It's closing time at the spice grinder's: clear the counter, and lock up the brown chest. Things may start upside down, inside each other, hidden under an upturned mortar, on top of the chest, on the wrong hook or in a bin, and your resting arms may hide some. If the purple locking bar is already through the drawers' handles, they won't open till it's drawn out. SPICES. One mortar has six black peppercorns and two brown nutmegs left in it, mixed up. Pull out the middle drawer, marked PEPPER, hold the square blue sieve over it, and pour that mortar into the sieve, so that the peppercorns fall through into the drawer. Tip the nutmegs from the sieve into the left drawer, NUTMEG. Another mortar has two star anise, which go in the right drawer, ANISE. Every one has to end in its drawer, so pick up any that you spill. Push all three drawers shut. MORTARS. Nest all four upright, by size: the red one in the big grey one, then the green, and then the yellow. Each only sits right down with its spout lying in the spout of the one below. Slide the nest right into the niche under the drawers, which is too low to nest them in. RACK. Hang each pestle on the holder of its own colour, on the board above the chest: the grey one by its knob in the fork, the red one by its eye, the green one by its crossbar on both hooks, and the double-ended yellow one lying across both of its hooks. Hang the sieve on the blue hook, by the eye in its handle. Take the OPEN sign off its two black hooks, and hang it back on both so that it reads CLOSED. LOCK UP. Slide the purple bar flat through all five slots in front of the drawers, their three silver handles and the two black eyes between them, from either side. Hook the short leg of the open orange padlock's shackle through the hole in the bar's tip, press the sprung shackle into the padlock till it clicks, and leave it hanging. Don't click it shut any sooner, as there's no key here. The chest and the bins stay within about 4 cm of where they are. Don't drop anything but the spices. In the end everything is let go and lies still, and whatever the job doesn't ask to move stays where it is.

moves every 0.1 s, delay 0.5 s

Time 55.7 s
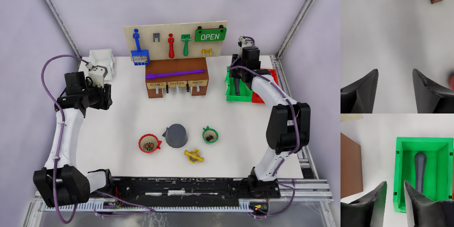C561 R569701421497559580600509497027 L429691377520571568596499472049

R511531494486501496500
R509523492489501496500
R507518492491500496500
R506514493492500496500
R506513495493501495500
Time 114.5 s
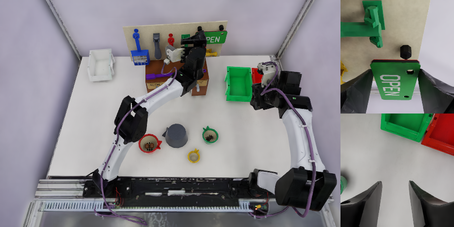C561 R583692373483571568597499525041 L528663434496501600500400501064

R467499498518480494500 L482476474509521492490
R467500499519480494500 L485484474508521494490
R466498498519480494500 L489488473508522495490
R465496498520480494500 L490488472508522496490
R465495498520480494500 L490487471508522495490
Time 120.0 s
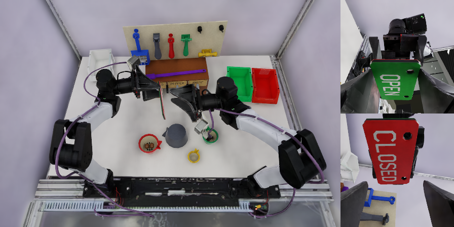C561 R498668363401504489498402481083 L488666372599493512495402483064

R486503496500499498500
R484503496500499497500
R485500501
R488497504502502499500
R489496505502503500500
R492497506502503500500
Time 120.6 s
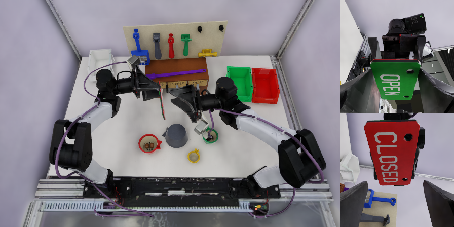C561 R497668362401505487498402482083 L488666372599493512495402482064

R492496506502503501500
R492494506503503501500
R491494505503503501500
R490492505503503502500
R493491506503503502500
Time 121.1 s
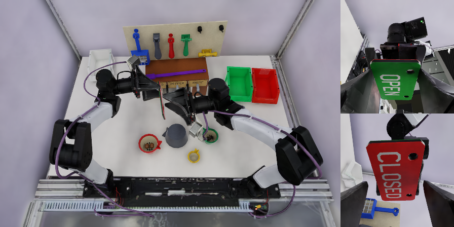C561 R492670360402507484496402483083 L488666372599493512495402482064

R496491507503503502500
R498489507503503502500
R499489507503503503500
R499490506503503502500
R499490506503503502500
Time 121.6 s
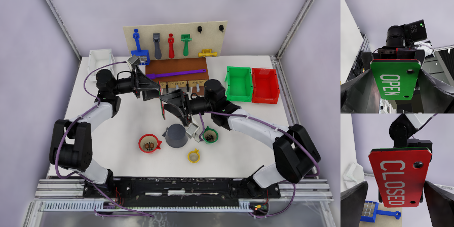C561 R489672359402508484494401484083 L488666372599493512495402482064

R499491505503503502500
R499493503502502502500
R500496502
hold
hold
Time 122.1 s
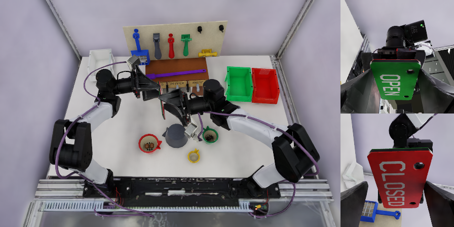C561 R488671360402508485495402483083 L488666372599493512495402482064

hold
hold
hold
R500501499500500500466
R500501499500500500466
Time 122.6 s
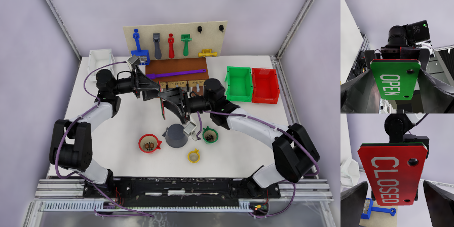C561 R488669361401506487496402481083 L488666372599493512495402482064

R500501499500500500476
R500500499500499500486
R500500499500499500486
R500500499500499500486
hold
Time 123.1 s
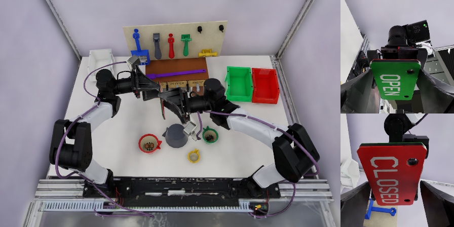C561 R488669361401506488496402481069 L488666372599493512495402482064

hold
hold
hold
L500500500500501500516
L500500500500501500516
L500500500500501500514
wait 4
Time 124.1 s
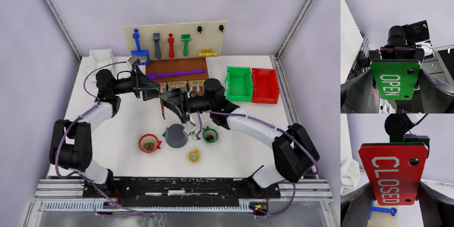C561 R488669361401507488496402481064 L488666372599493512495402482064

L493502500
L486503499
L474503497
L467505494
R507499511500507501490 L468511493500499506500
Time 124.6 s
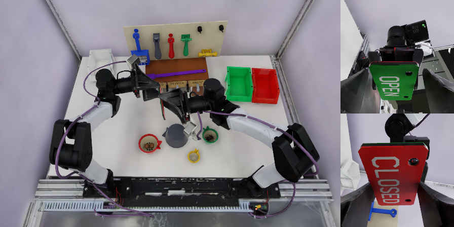C561 R488669361401506486496402481064 L488665372599493511495402481078

R514498520500513501490 L473517492501498512500
R522497532499521502490 L480518492501498515500
R529496539498526503490 L483514491503497516500
R526497530499522503490 L487516492501498513500
R529493530499522504490 L481523491500496516500
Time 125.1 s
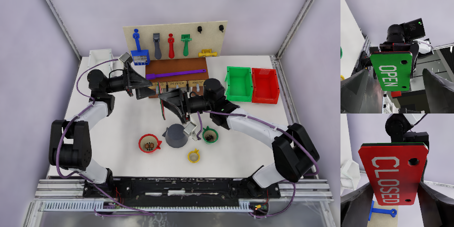C561 R488669361401506486496402481064 L479664373599492513495403478078

R531491531500524505490 L477526490500494519500
R527492525500520504490 L482523489500495516500
R531492530500522505490 L479526489500495519500
R533491532499524505490 L477530489500495521500
R529492526500520504490 L482526490498496517500
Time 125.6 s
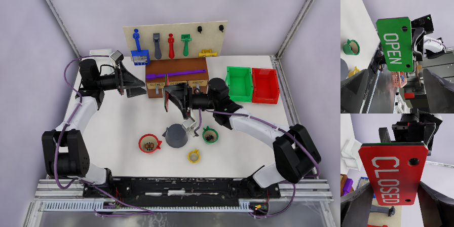C561 R493669370400506504493402484064 L473665374599503517507404472078

R532492528500523505490 L480524490500496518500
R535490530500524505490 L479523490501496519500
R531491524500520505490 L483517492501496515500
R535489528500523505490 L480516494503496517500
R536488531501525506490 L479516493504495519500
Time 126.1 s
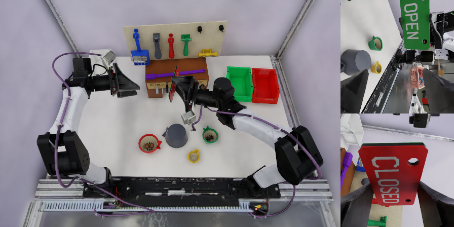C561 R501668381404504527492401487064 L465670375594522526530411467078

R530488524502521505490 L483511493503496515500
R534486529502523506490 L480509493505495517500
R536485533502525506490 L478509493506495519500
R530486528502521506490 L483508493505496515500
R532484533502523506490 L481509493505495517500
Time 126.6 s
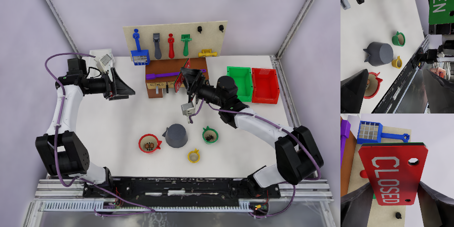C561 R509668390412504548491401491064 L457677375586539533549420466078

R533481535503525507490 L479512494505495519500
R538479541503529508490 L475516494506493522500
R541480543503531508490 L472518495507493524500
R542481543503532508490 L472521495507492525500
R542481542503533508490 L471522497507492525500
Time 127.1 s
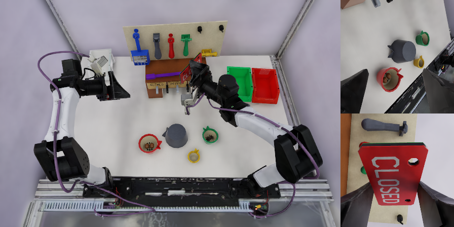C561 R518668399425504566491401495064 L450680375574552542566434464078

R539482538503532508490 L473523498507492524500
R538483535503531507490 L476521499507493523500
R534486529502527507490 L480518499506494520500
R531488524502525506490 L483516499506495518500
R527491520501522506490 L487514499505496516500
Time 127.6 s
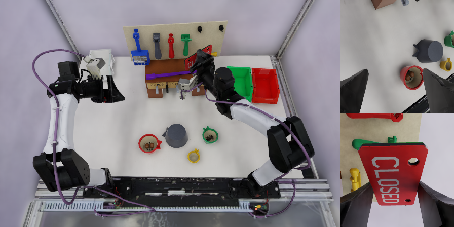C561 R526667413447503585492400499064 L442682375556564553583457465078

R524492517501520505490 L488514499504496515500
R522493516500518505490 L490513499504497514500
R520494513501517505490 L491512499504497512500
R517494509501513504490 L494511498502498509500
R514495507501510504490 L497509497501499506500
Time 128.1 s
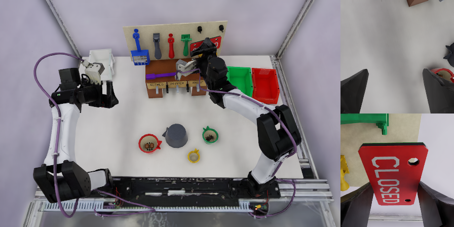C561 R534664426474500597496400499064 L433687375534570563594481470078

R512495507501507503490 L500508497500500504500
R510494508502505503490 L501508496
R509494509502504503490 L503508495
R507495509502503503490 L503509495
R508494507502503503490 L503507496
